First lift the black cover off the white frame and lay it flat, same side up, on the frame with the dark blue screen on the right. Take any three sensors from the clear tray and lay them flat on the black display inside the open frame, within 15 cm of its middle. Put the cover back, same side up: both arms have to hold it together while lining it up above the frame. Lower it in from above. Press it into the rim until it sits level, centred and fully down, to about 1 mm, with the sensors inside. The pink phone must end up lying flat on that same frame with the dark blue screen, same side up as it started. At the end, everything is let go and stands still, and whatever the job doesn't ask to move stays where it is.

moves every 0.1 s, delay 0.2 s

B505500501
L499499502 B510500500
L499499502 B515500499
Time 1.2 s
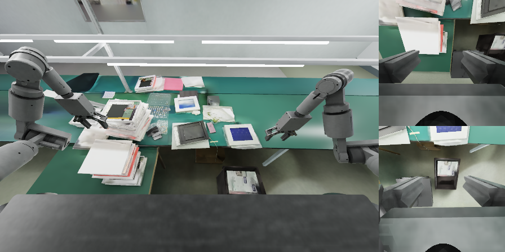C553 R616653340502600501600498500075e652616302 L378633347499600499600501498076e342602318 E500552

B518500499
B519500498
B519500498
B519500498
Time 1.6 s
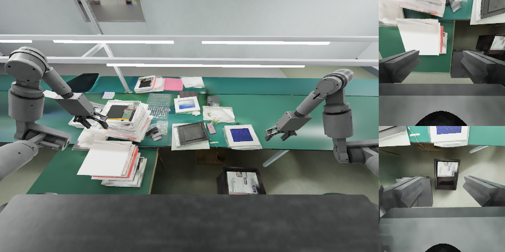C552 R618652341502600501600498500075e654615302 L380632349499600499600501498076e344601319 E500552

B519500499
B519500499
B519500498
B519500498
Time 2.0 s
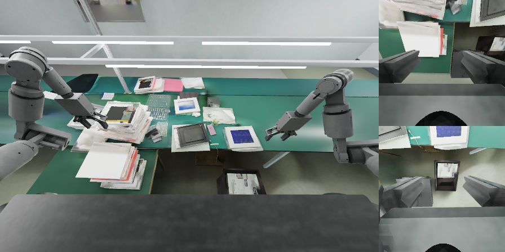C552 R618651340502600501600498500075e654614301 L380631348499600499600501497076e344600319 E500552

B520500498
B520500498
B520500498
B520500498
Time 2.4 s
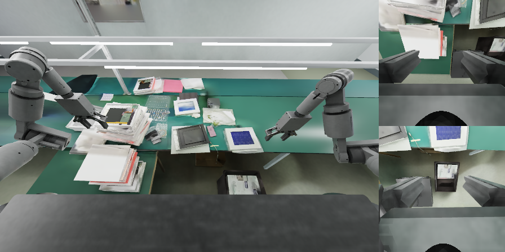C552 R618650342502600501600498501075e655613304 L380630349499600499600501498076e345599319 E500552

B519499498
B519499498
B519499498
B519499498
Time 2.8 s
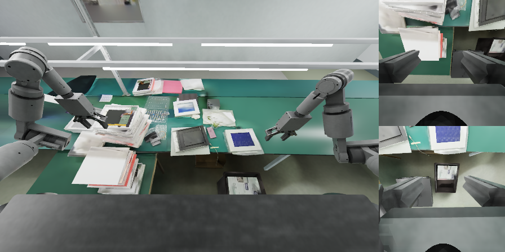C552 R618650340502600501600498501075e654613302 L379630346499600499600501498076e344599316 E500552

B519499498
B519499498
B519499497
B520499497
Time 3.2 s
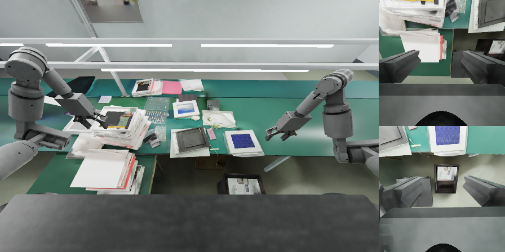C553 R618650340502600501600498501075e654613302 L380630346499600499600501498076e344599317 E500552

B520499498
B520499498
B519499498
B519499498
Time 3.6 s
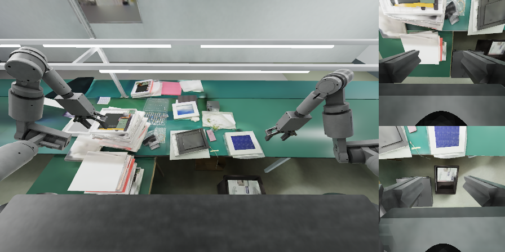C552 R615652343502600501600498501075e651615304 L377632349499600499600501498076e342601319 E500552

B519499498
B519499498
B520499498
B520499497
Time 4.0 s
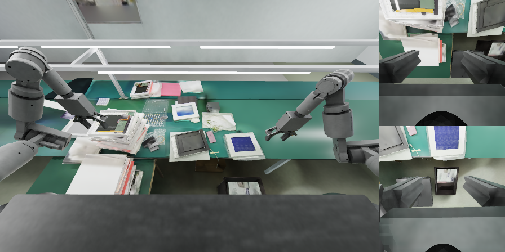C552 R617651344502600501600498500075e653614306 L379631353499600499600501497076e343600323 E500552

B520499498
B519499498
B519499498
B519499498
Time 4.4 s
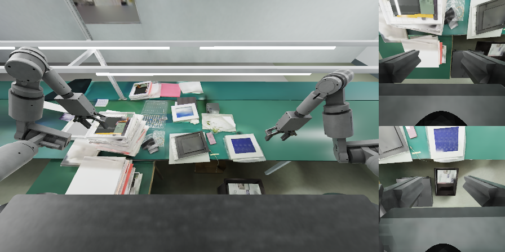C552 R617651344502600501600498501075e654614306 L379631349499600499600501499076e344599319 E500552

B519499498
B519499498
B519499497
B519499497
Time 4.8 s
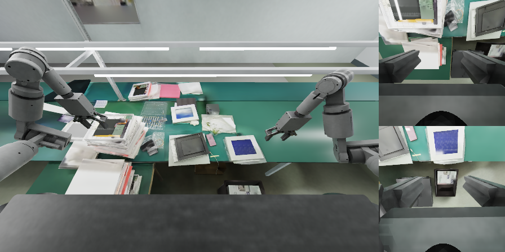C551 R618651341502600501600498500075e654614302 L379631348499600499600501498076e344599318 E500552

B520499498
B520498498
B520498498
B519498498
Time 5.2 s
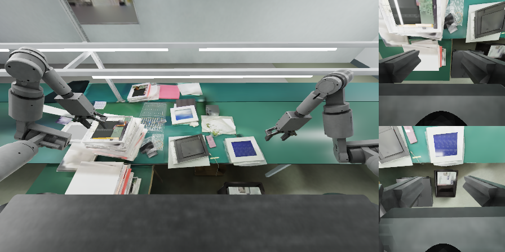C553 R617652340502600501600498500075e653615302 L379632348499600499600501498076e343601318 E500552

B519499498
B519499498
B519499498
B520499498
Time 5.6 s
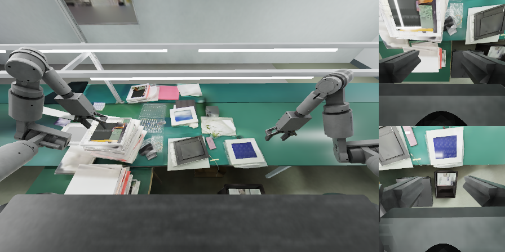C553 R618651340502600501600498500075e654614302 L380630349499600499600501497076e345599320 E500552

B520499497
B520499498
B519499498
B519499498
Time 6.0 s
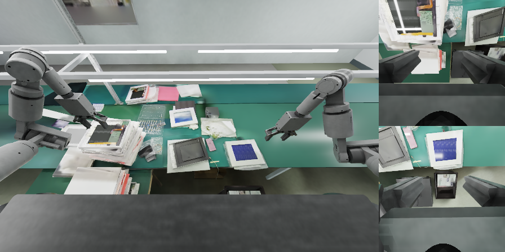C552 R618651341502600501600498500075e654614302 L379631348499600499600501498076e344600319 E500552

B519499498
B519499497
B519499498
B519499498
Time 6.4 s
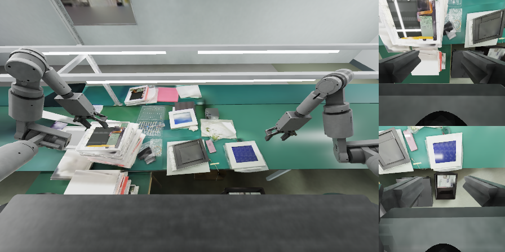C552 R620651341502600501600498501075e656614302 L381631347499600499600501498076e346600317 E500552

B520499498
B520499498
B520499498
B520499498
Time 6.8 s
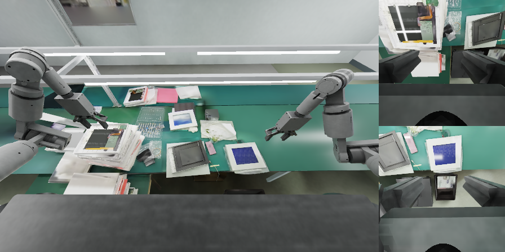C552 R623650343502600501600498501075e659613304 L384629348499600499600501499076e349598318 E500552

B519499497
B519499498
B519498498
B519498498
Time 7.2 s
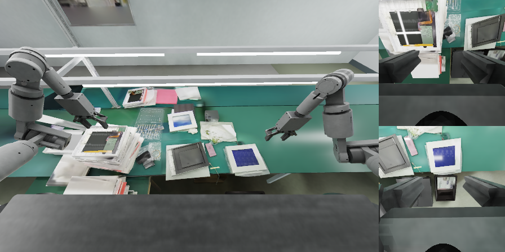C552 R619651347502600501600498501075e655614309 L380631353499600499600501499076e345600323 E500552

B519498498
B519499497
B519499497
B520499498
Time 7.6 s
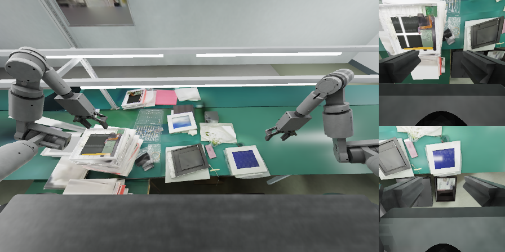C552 R619651344502600501600498500075e655614305 L380631351499600499600501498076e345599321 E500552

B520499498
B520499498
B519499498
B519499498
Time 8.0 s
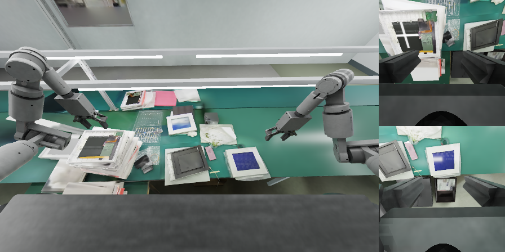C552 R618652343502600501600498501075e654614305 L379631348499600499600501499076e344600318 E500552

B519499498
B519499498
B519499498
B519499498
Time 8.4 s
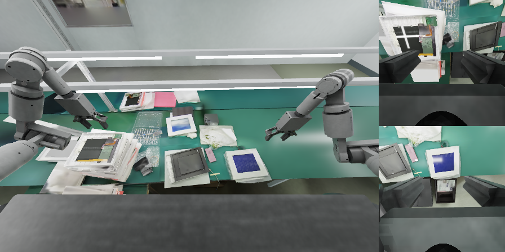C552 R619650338502600501600498501075e655613299 L380630343499600499600501498076e345599313 E500552

B520499498
B520499497
B520499497
B520499498
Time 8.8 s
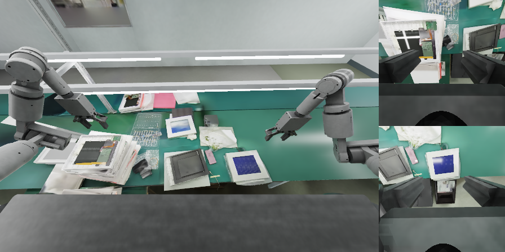C552 R622653343502600501600498501075e658616305 L383633350499600499600501498076e348601320 E500552

B519499498
B519499498
B519499498
B519499498
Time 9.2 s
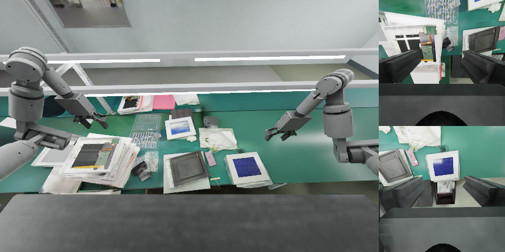C552 R616652342502600501600498500075e652614303 L378631349499600499600501498076e343600319 E500552

B519499498
B519499498
B520498498
B520498498
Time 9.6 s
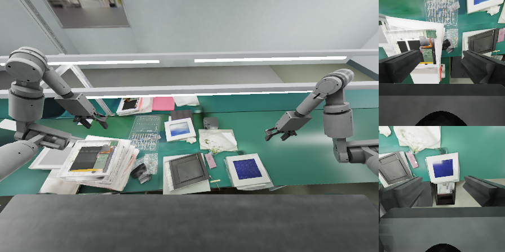C552 R617651343502600501600498500075e653614304 L379631351499600499600501497076e344599322 E500552

B520498498
B520499497
B519499497
B519499498
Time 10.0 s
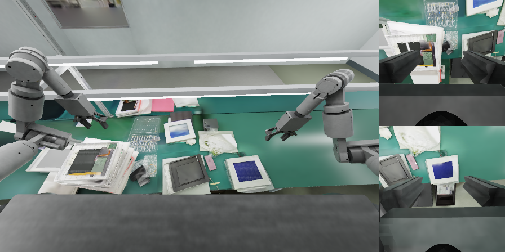C552 R618649339502600501600498500075e654612301 L380629347499600499600501497076e344598318 E500552

B519499498
B519499498
B520499498
B520499498
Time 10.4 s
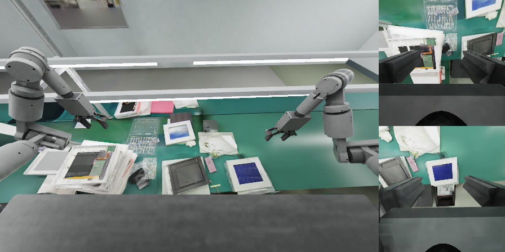C552 R618649344502600501600498499075e653612305 L379629354499600499600501497076e344598324 E500552

B515499498
B510499499
hold
hold
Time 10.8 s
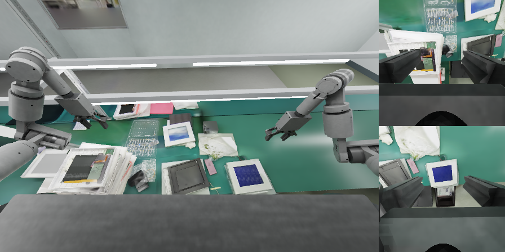C552 R617653341502600501600498500075e653616302 L379633349499600499600501497076e343601319 E500552

hold
hold
R495503501 L503504501
R490505501 L506507502
R478511502500498500500 L512516504500499500493e490496495
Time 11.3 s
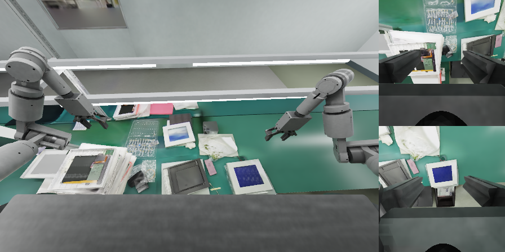C552 R616653340502600501600498500075e651616302 L379633349499600500600501498076e342601318 E500552

R468517505500496500500e489502508 L517526506500499500493e489497493
R454524506500496501491e481505511 L523537508500498500486
R446528507500495501491 L530545510500497500492
R440530508500494500489 L534550510500498500487
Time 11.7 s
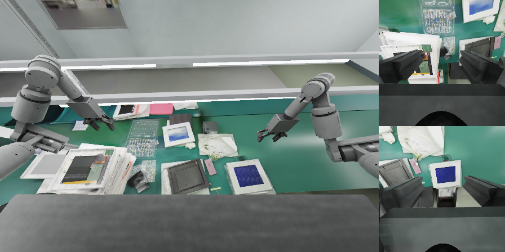C552 R600662342501600501600499505069e643620305 L388646352499600500600501500063e344604316 E500552

R439530508500495500500 L535552511500498500492
R437531508500495501493 L536554511500498499485
R437531508500494501494 L536552511500498499491
R438531508500494500491 L534549510500497500487
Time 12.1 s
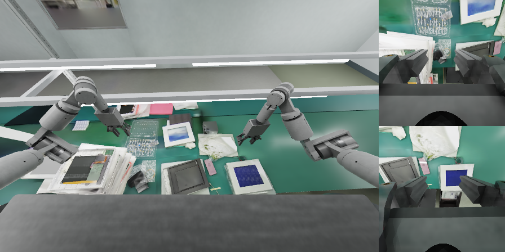C552 R577674346501600500599499511061e628624308 L402665357500600500600500503048e351611314 E500552

R436531508500494501495 L533547510500498500494
R437531508500494501492 L525536508500499500492
R439531508500495500495 L519526505
R439530507500495500492 L512517504500499500500
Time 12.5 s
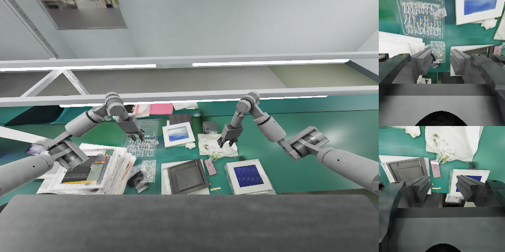C552 R551688349500600500598500519050e608625310 L415685361500600500600500507034e361617313 E500552

R442527507500495501500 L505509502
R453521505500496501495 L502503501
R463517504500497500500
R477510503
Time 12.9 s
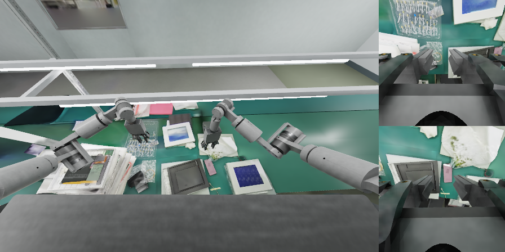C552 R527699352499600500597501525042e590623311 L418689362500600500600500507031e364619313 E500552

R487505501500498500500
R495502501
hold
hold
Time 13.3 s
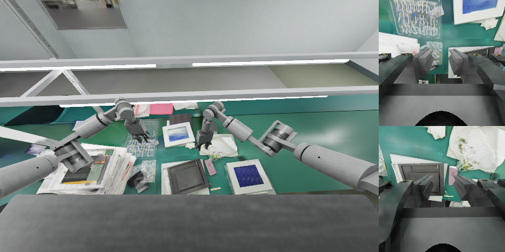C552 R521703353500600500596501527040e583621312 L418689362500600500600500507031e364618313 E500552

hold
Le491490507
Le483480514
Le480475516
Le481473517
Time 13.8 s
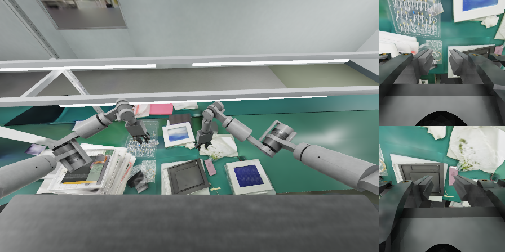C552 R521703353500600500596501528040e583621312 L418691361500600499600500507031e361615316 E500552

L501501498e482469519
L498501497e481464520
L496502497e482461521
L496503497e484459521
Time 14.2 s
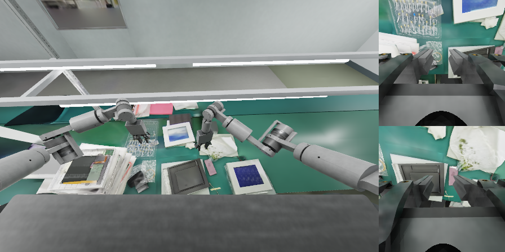C552 R521703353500600500596501528040e583621312 L419690361500600500600500506031e357606321 E500552

L495503496e486457521
L495502496e488456521
L494502497e491454521
L494502497e494454520
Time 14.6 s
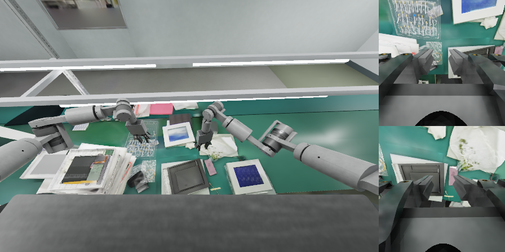C552 R521703353500600500596501528040e583621312 L420690361500600500600500505031e353593329 E500552

L493502497e497454519
L494502498e501453519
L493503497e504453518
L494501499e506453517
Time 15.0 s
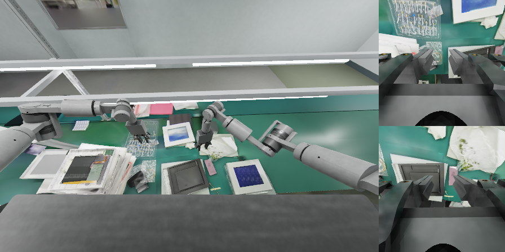C552 R521703353500600500596501528040e583621312 L420690361500600500600500505031e353580335 E500552

L493501499
L494500500
L495502499
L496502499
